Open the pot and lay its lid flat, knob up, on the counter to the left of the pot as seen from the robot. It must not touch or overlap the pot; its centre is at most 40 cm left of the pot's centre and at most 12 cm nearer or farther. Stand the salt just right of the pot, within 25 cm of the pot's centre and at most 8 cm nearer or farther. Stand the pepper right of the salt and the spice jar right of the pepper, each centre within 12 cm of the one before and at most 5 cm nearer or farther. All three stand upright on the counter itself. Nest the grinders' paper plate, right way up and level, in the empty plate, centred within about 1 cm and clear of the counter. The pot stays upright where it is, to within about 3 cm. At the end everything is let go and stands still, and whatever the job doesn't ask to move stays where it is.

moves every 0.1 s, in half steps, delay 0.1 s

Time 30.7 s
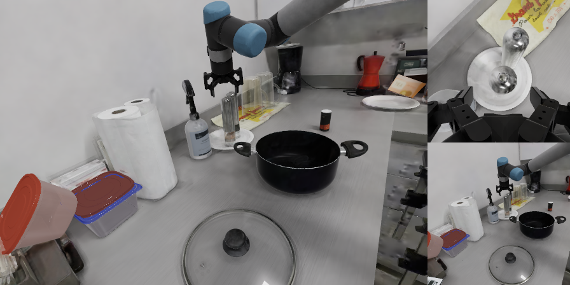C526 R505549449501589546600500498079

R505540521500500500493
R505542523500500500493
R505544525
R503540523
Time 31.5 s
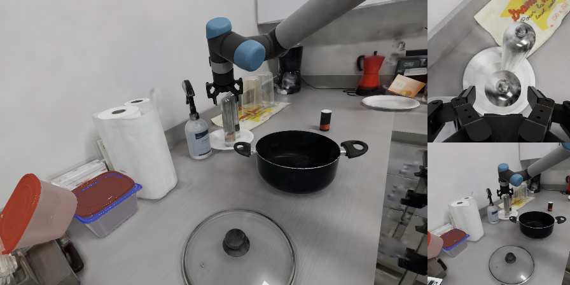C526 R506559453501589546600500498072

R502518512
R503512510
R503508508500502500488
R503504506500502500488
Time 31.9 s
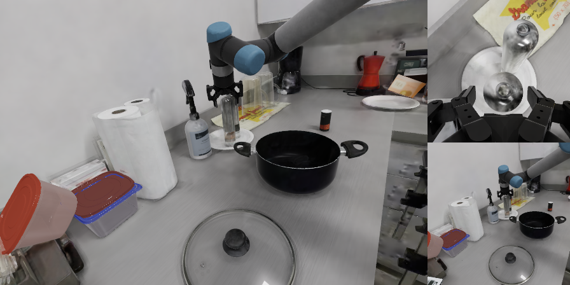C526 R506561454501589546600500498072

R503502504500500500478
R503500504500500500478
R503500504500500500479
R504498502500502500480
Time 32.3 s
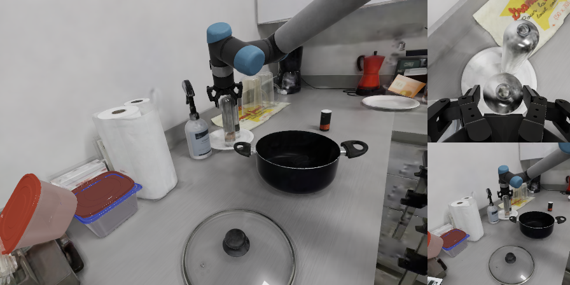C526 R506561454501589546600500498055

R502498502500502500460
R500496502500500500460
R500478500500500500460
R500458500500500500460
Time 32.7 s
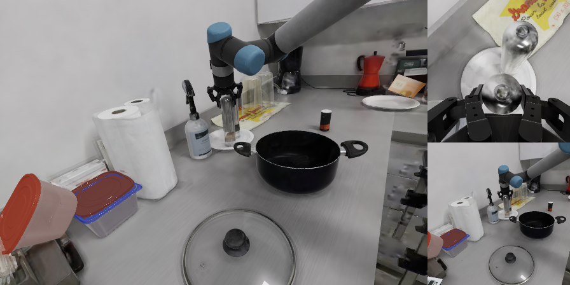C526 R506561455501589545600500498047

R500438500500500500460
R500422500
R500432500
R498446500
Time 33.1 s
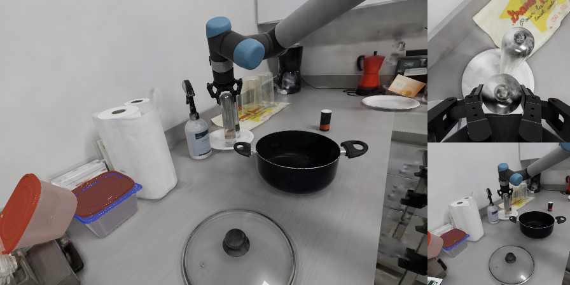C526 R506557455502589545600499498047

R498462500
R498472500
R498478500
R498482500
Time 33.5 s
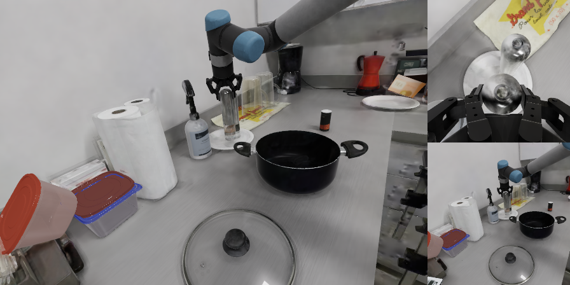C526 R506553455502589545600499498047

R498484500
R498488500
R498494500
hold
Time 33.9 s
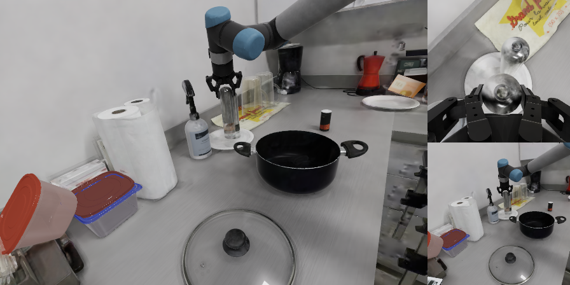C526 R506551455501589545600500498047

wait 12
R512502499
R544500499500506500490
R591496497500510500490
R648492492500516500490
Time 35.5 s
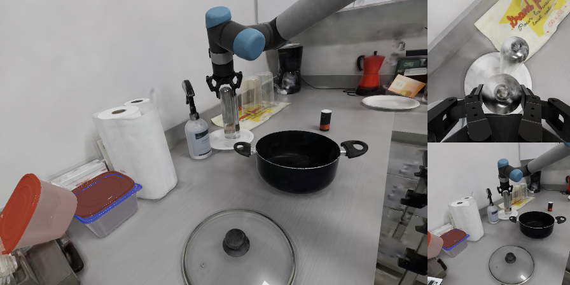C526 R507551455501589545600500498047

R702490481500520500490
R747492462500524500490
R702492463500520500490
R719496443500522500490
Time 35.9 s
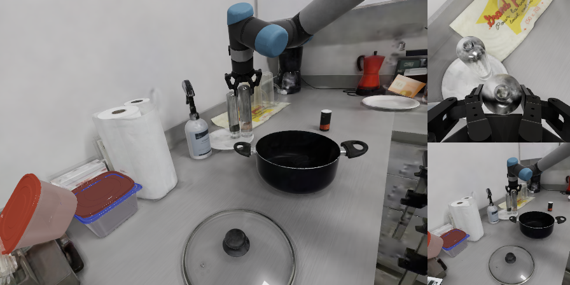C526 R528551453505589545599500490047

R729504422502524500490
R746510400502526500490
R696510416502520500490
R689514403500520500490
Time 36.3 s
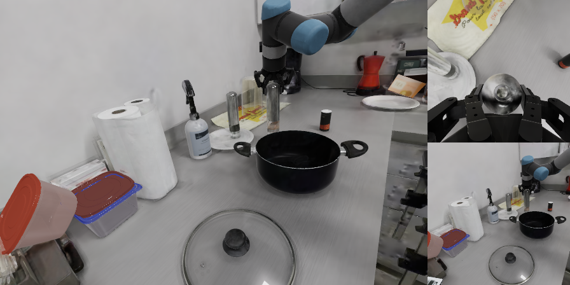C526 R555552445509589544598500480047

R672518400500518500490
R654518400500516500490
R623516417500514500490
R584510440500510500490
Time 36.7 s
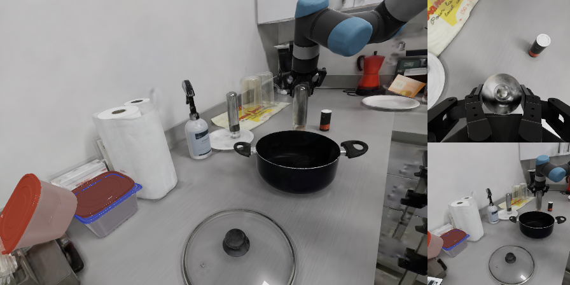C526 R576555433513589543596500472047

R551504464
R529500481
R515498490
R509496495
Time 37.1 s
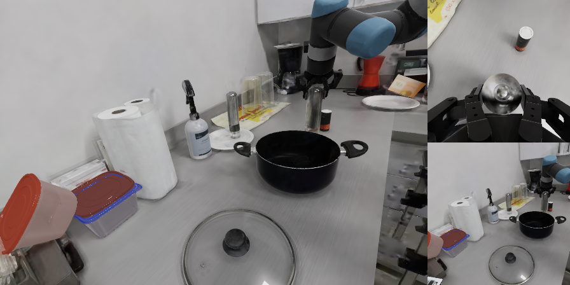C526 R584556428514589543595499469047

R504496497
R504496499
hold
hold
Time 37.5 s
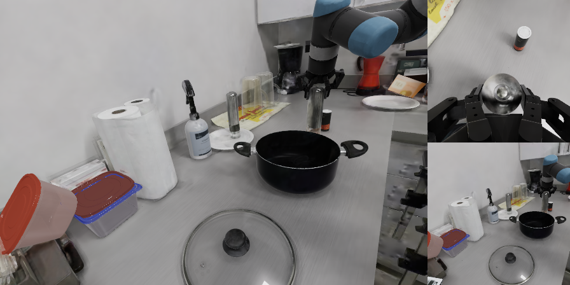C526 R584556427514589543595500469047

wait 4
R498510502
R498520502
R498530502
R498536500
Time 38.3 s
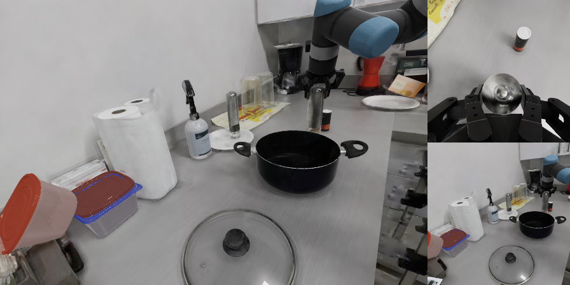C526 R585556428514589543595500469047

R500534498
R500532498
R500524498
R500518498
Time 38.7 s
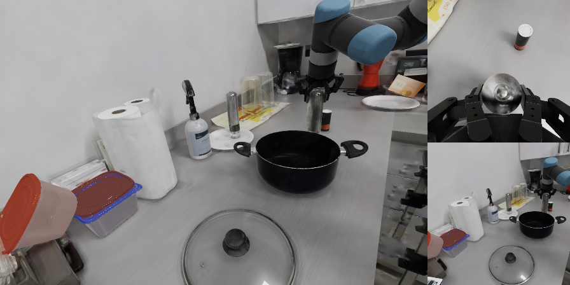C526 R585559428514589543595500469047

R498514498
R498510498
R498508498500500500528
R500506498500500500528
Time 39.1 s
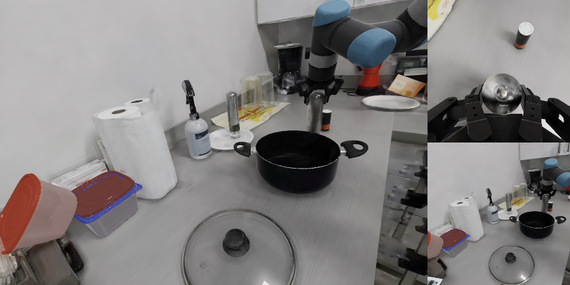C526 R585561428514589543595500469047

R497474494500500500533
R496444487500500500533
R492414481500500500532
R491392477500500500516
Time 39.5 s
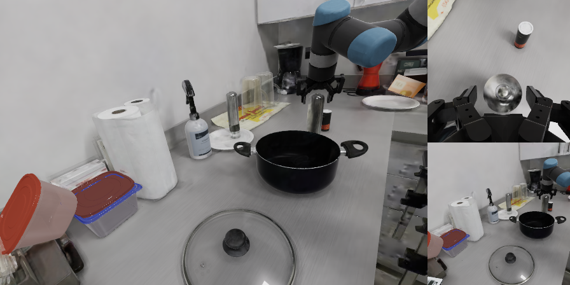C526 R584559427514589543595499469074

R492410481502500502505
R496432487502500502505
R497458494
R498474498
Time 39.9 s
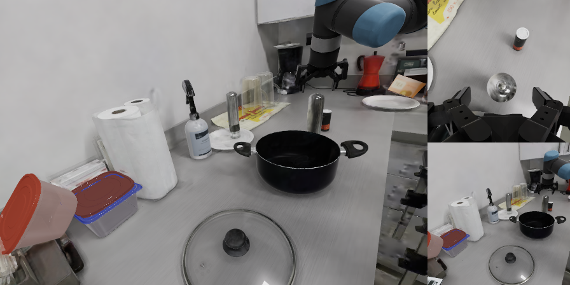C526 R584550425514589543595499470085

R498484500
R498488500
R498490500
R500492500
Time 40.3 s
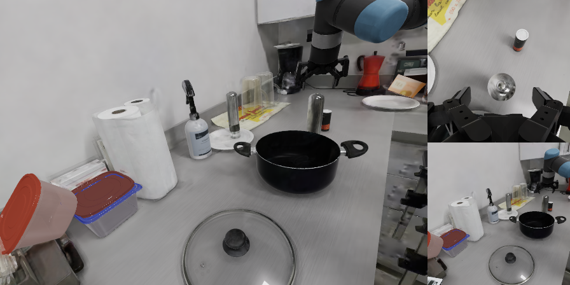C526 R584548424514589543595500470085

R500496500
hold
hold
hold
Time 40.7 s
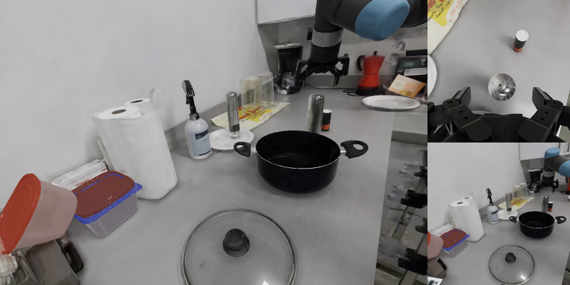C526 R583547424513589543595500470085

hold
R493500507
R477496525
R449488554500496500500
R415482584500492498500
R379478612500488498500
R346478634498486498500
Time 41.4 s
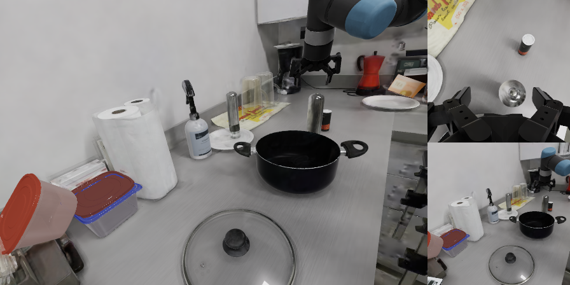C526 R578545430513589544596501471085

R316482646498484500500
R292488647498482500500
R275498641498482500500
R324504603500486500500
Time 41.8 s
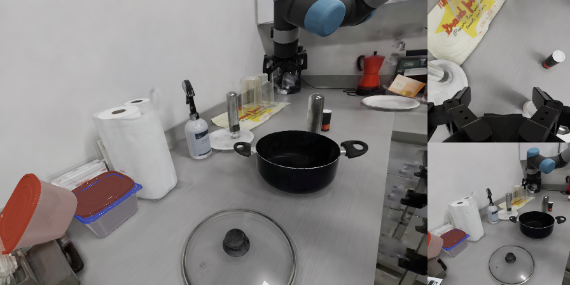C526 R558542447510589544597500477085

R321512593500486498500
R323518579500486498500
R320524570500486498500
R325528559498486498500
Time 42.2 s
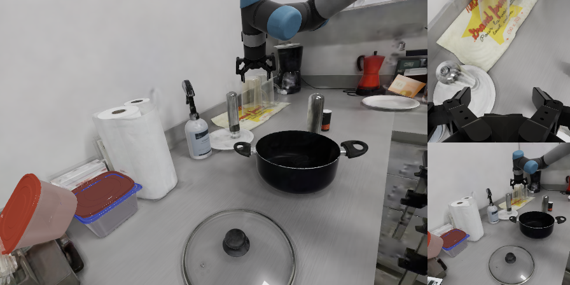C526 R535542459507589545599501483085

R349530546498488500500
R385526530498492500500
R425522517
R457516509
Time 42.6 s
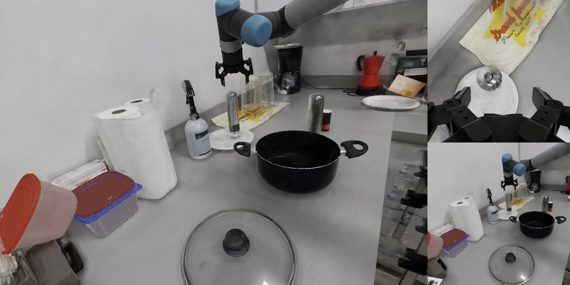C526 R516544465505589545599500488085

R477514503
R490512501
R494510501
R498510500
